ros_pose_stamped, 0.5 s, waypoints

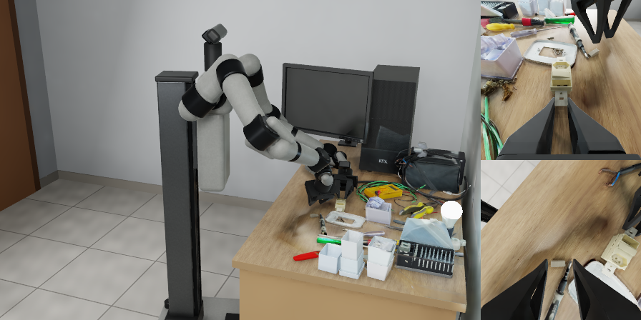R 390 -22 55, -19 47 -86, 91 41 2, 38. L 492 95 20, -12 -86 -50, -99 15 -1, 19. Base. Camera 321 -1732 829, -11 93 -34, 99 11 0
right_pose: {position: {x: 0.3901, y: -0.0215, z: 0.0548}, orientation: {x: -0.522, y: -0.812, z: -0.149, w: 0.216}}
right_gripper: {position: 0.0376}
left_pose: {position: {x: 0.4922, y: 0.0953, z: 0.0204}, orientation: {x: 0.563, y: -0.656, z: 0.331, w: 0.378}}
left_gripper: {position: 0.0187}
base: {forward: 0.0000, left: 0.0000, turn_left: 0.000}

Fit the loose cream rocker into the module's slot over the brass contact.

right_pose: {position: {x: 0.3821, y: -0.0287, z: 0.0134}, orientation: {x: -0.522, y: -0.815, z: -0.134, w: 0.212}}
right_gripper: {position: 0.0386}
left_pose: {position: {x: 0.4922, y: 0.0954, z: 0.0202}, orientation: {x: 0.564, y: -0.656, z: 0.330, w: 0.378}}
left_gripper: {position: 0.0146}
